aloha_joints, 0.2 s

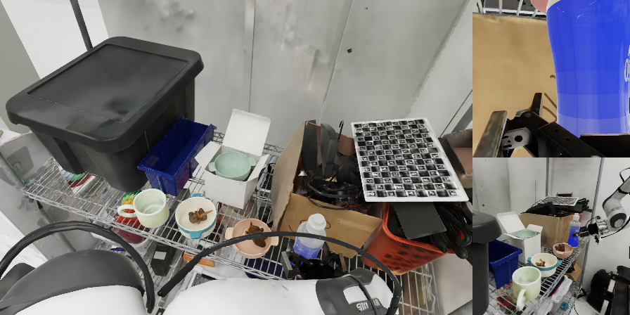R joints -50 60 7 -85 91 122 -142, 659 -380 101, 86 38 -33, -40 92 2, 88. Camera 228 -346 800, 66 27 -70, 40 -92 2
[-0.878, 1.040, 0.123, -1.487, 1.590, 2.123, -2.480, 1.00]

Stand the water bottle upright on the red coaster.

[-0.925, 0.965, 0.102, -1.578, 1.569, 2.071, -2.495, 1.00]
